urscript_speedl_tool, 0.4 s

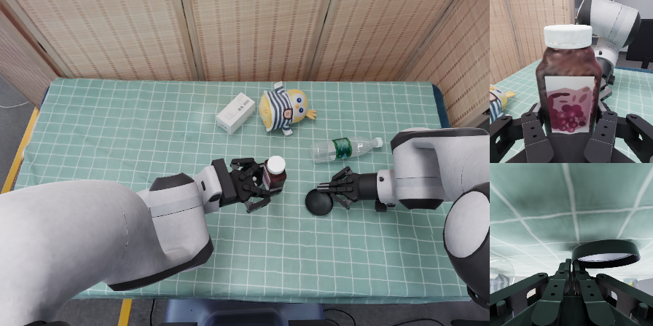R 228 836 265, -81 57 15, -20 -3 -98, 3. L 60 694 247, 90 28 32, 34 0 -94, 56. Camera 865, -1 92 38, 100 1 0

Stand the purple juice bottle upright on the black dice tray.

speedl(in_tool([0.000, 0.001, -0.001, 0.00, 0.00, 0.00]), a=5) # right
rq_move(254) # right
speedl(in_tool([-0.001, 0.000, 0.001, 0.00, 0.00, 0.00]), a=5) # left
rq_move(206) # left
